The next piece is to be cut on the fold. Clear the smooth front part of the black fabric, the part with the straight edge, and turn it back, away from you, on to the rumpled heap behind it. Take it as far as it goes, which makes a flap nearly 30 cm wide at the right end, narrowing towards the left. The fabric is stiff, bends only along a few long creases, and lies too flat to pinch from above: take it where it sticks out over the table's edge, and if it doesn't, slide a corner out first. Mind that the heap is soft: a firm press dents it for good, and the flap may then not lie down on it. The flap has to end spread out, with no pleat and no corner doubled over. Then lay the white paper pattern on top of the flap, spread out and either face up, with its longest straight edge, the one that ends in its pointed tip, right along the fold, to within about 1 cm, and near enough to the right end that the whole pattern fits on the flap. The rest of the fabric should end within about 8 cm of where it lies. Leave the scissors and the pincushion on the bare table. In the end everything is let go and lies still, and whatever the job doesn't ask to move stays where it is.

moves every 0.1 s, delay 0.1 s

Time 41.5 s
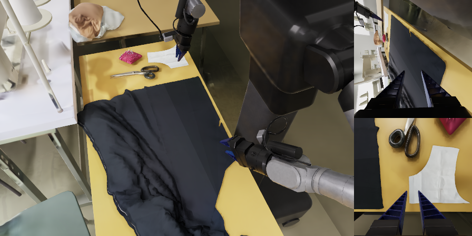C550 R498720529470595491470500596031e556599539 L541716395455558568549580464047e607631310

R501517496
R501514498
R501510500
R501508500
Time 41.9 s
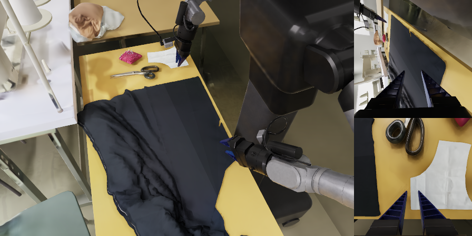C550 R498727528470595491471500596031e557606538 L541716395455558568549580464047e607631310

R500504500500499500469
R501502500500499500469
R501501500500500500483
R501501500500500500492
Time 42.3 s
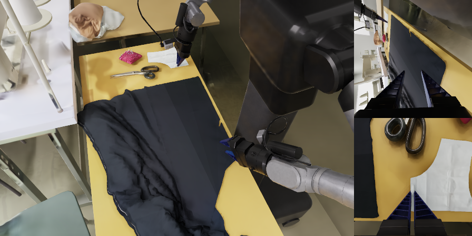C550 R498728528470595491470500595009e557608538 L541716395455558568549580464047e607631310

R501501500500501500493
R501501500500501500493
hold
hold
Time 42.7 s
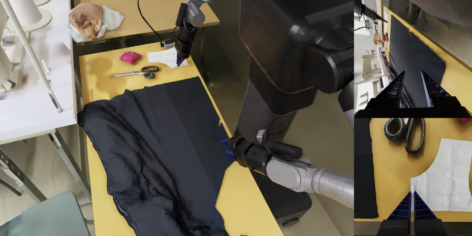C550 R498728528470595491470500596009e558607538 L541716395455558568549580464047e607631310

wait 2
R500487501
R499474502
R496466502500499500493
R497464502500498499493
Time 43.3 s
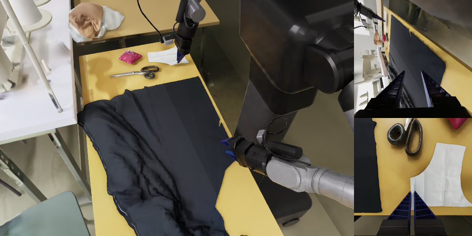C550 R498721528470595491471500596009e557600539 L541716395455558568549580464047e607631310

R497470502
R497470503501498499493
R497467503
R495464503501498499493e512480498
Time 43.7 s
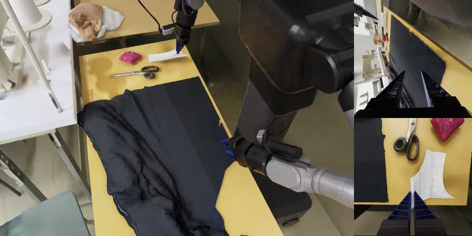C550 R497708530472595491470500595009e554586539 L541716395455558568549580464047e607631310

R499477503e514493500
R496476502500499500493
R497470502500498499493
R494464504501498499493
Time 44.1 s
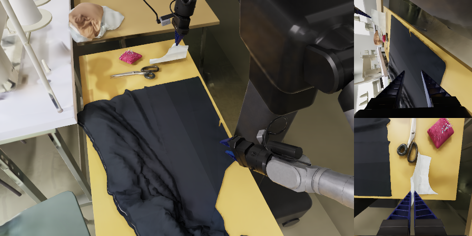C550 R496697531474596491468500595009e558581539 L541716395455558568549580464047e607631310

R495477502
R493477501
R493470500500498499493
R489464501501497499493
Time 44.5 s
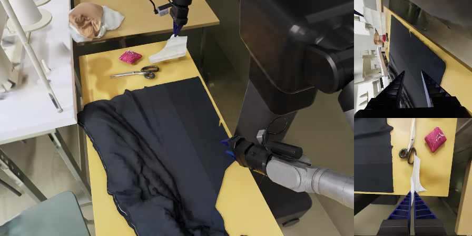C550 R494683532476597491466500594009e563579538 L541716395455558568549580464047e607631310

R492478501
R486483497501499499493
R480480493501498498493
R472475491e479500500
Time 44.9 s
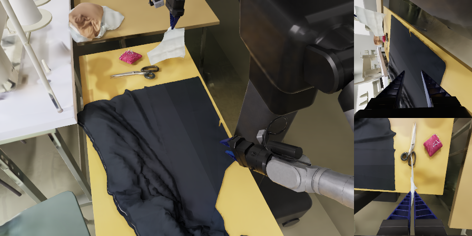C550 R490675531478597491464500593009e561578538 L541716395455558568549580464047e607632310

R471483489500498499493 L500504500
R467489486500498499493 L501508500
R468492486501498498493 L501509501
R470494486501498498493 L501506501
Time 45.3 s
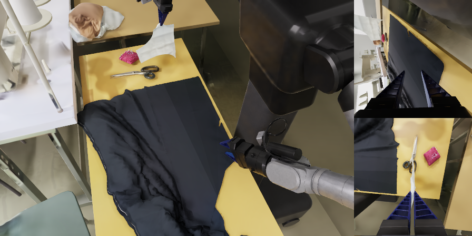C550 R478669526480598491461500592009e549576537 L542718395455558568549580464047e607632310

R468496486501498499493 L501504501
R469497487501498499493 L500503501
R468496486501498499493
R467496486501498499493
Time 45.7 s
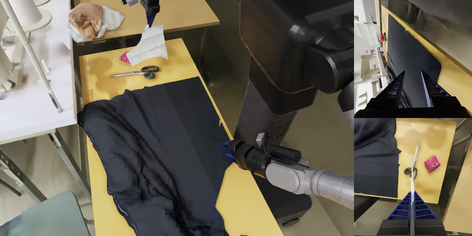C550 R466667519483598491458501591009e534572532 L542720395455558568549579464047e607633311

R468496486501498499493 L499499502
R469497487502499499493 L499499502501500500512
R469497487502499499493 L500499501501500500512
R471497488501498499493 L500500501500500500507
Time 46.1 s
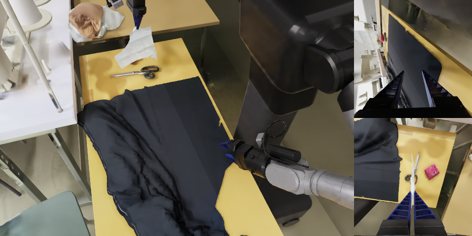C550 R453666513485599492456500590009e520570524 L542720395455558568549580464055e607634311

R482498494
R485498496
R485499494501499499493
R485498492
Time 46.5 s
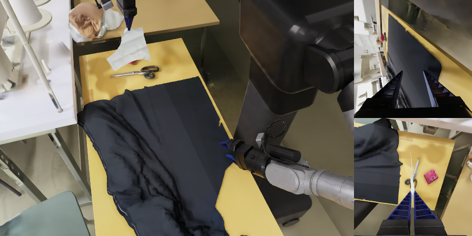C550 R444665510486599493455500589009e512570517 L542721395455558568549580464059e607634311

R488499495
R490499496
R492499497500499499493
R495499498
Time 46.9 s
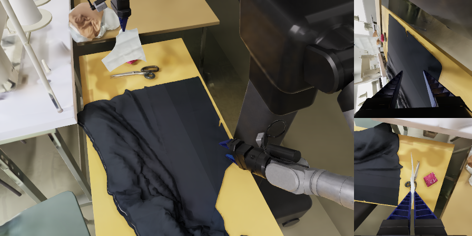C550 R440665507487599493454500589009e507572513 L542720395455558568549580464059e607634311

R495500498
R495500497
R494500497
R494500498
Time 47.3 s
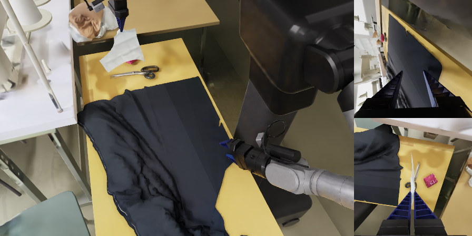C550 R438665506487599493454500589009e505573511 L542720395455558568549580464059e607634311

R497500498
hold
hold
hold
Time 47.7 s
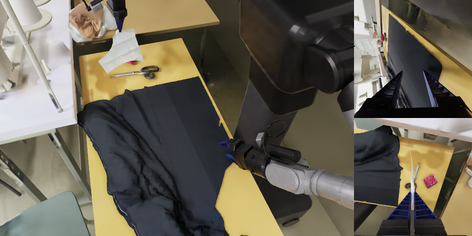C550 R437665506487599493454500589009e504573509 L542720395455558568549580464059e607634311

hold
hold
hold
hold
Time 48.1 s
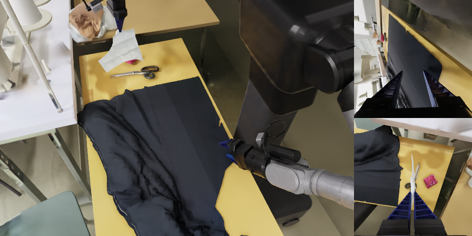C550 R437665506487599493454500589009e504573509 L542720395455558568549580464059e607634311

hold
hold
hold
hold
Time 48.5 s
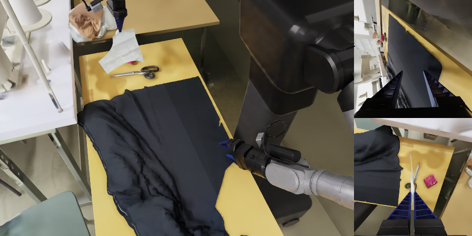C550 R437665506487599493454500589009e504573509 L542720395455558568549580464059e607634311

hold
hold
hold
hold
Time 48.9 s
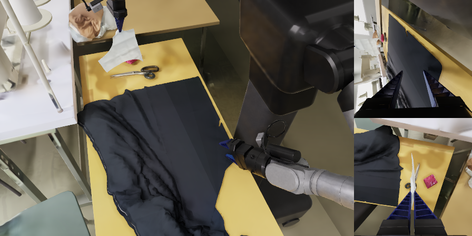C550 R437665506487599493454500589009e504573509 L542720395455558568549580464059e607634311

hold
hold
hold
hold
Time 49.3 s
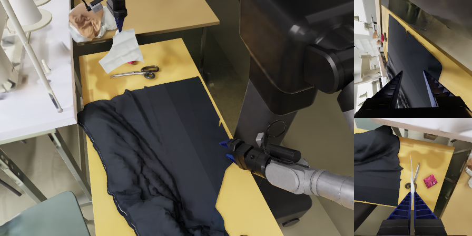C550 R437665506487599493454500589009e504573509 L542720395455558568549580464059e607634311

hold
hold
hold
hold
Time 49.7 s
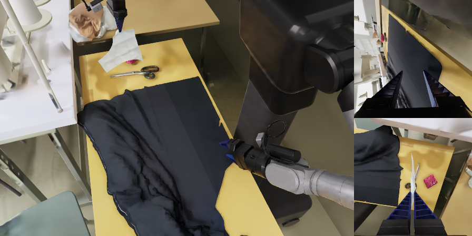C550 R437665506487599493454500589009e504573509 L542720395455558568549580464059e607634311

hold
hold
hold
hold
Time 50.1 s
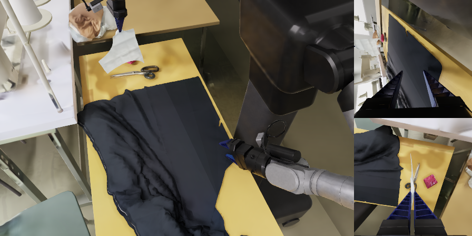C550 R437665506487599493454500589009e504573509 L542720395455558568549580464059e607634311

hold
hold
hold
hold
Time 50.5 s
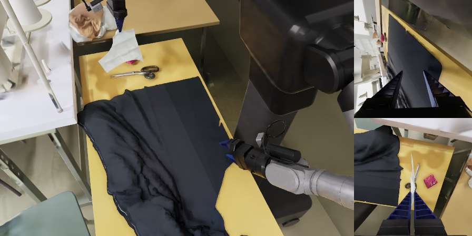C550 R437665506487599493454500589009e504573509 L542720395455558568549580464059e607634311

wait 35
L500500500500500500508
L500500500500500500508
L500500500500500500505
hold
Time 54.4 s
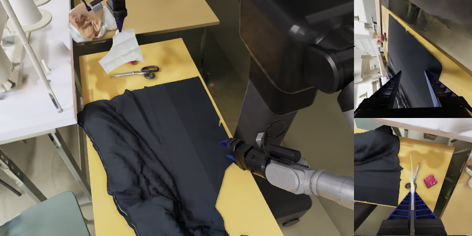C550 R437665506487599493454500589009e504573509 L542720395455558568549580464066e607634311

hold
hold
hold
hold
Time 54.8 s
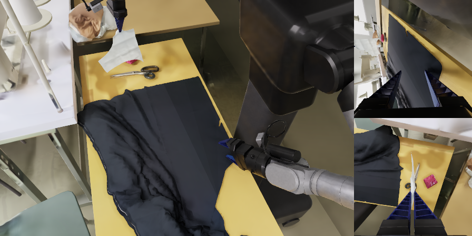C550 R437665506487599493454500589009e504573509 L542720395455558568549580464066e607634311

hold
hold
L500500500500500500508
L500500500500500500508
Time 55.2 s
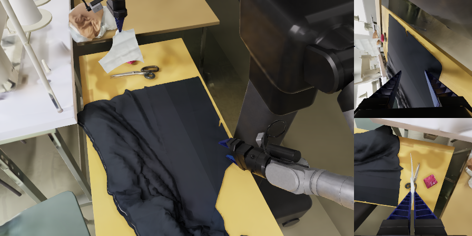C550 R437665506487599493454500589009e504573509 L542720395455558568549580464070e607634312

hold
hold
hold
hold
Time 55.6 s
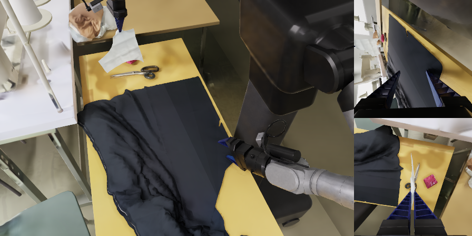C550 R437665506487599493454500589009e504573509 L542720395455558568549580464073e607634312

hold
hold
hold
hold
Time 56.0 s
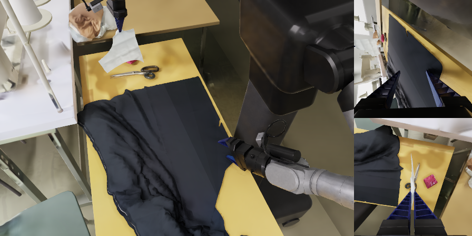C550 R437665506487599493454500589009e504573509 L542720395455558568549580464073e607634312

hold
hold
hold
hold
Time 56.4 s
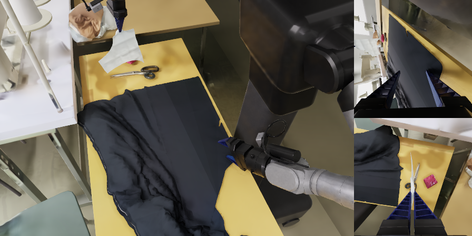C550 R437665506487599493454500589009e504573509 L542720395455558568549580464073e607634312

hold
hold
hold
hold
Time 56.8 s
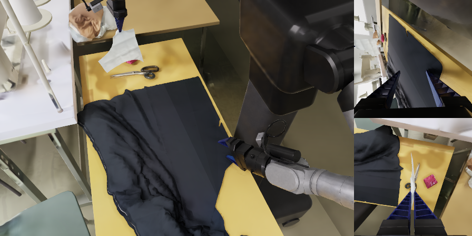C550 R437665506487599493454500589009e504573509 L542720395455558568549580464073e607634312

hold
hold
hold
hold
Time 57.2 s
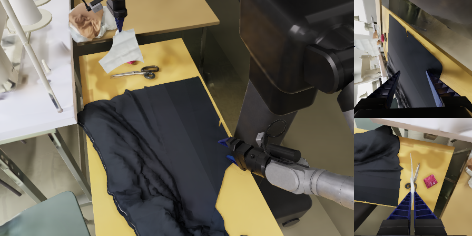C550 R437665506487599493454500589009e504573509 L542720395455558568549580464073e607634312

hold
hold
hold
hold
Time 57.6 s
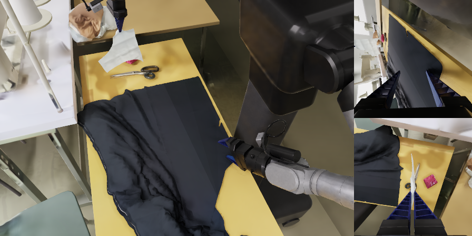C550 R437665506487599493454500589009e504573509 L542720395455558568549580464073e607634312

hold
hold
hold
hold
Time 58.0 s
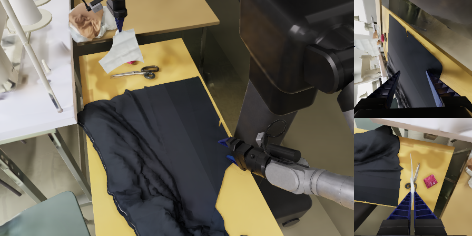C550 R437665506487599493454500589009e504573509 L542720395455558568549580464073e607634312

hold
hold
hold
hold
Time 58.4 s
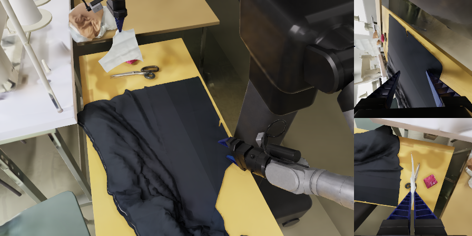C550 R437665506487599493454500589009e504573509 L542720395455558568549580464073e607634312

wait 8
L500500500500500500508
L500500500500500500508
L501500499500500500506
L501501499
L501502499
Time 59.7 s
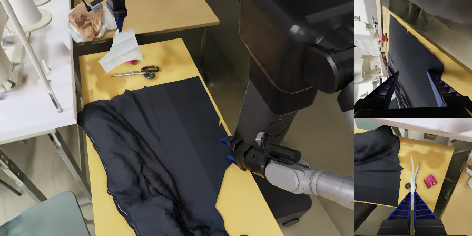C550 R437665506487599493454500589009e504573509 L541720396455557569548580465079e607634312

L501502499
L506502500
L511502502
L515502503
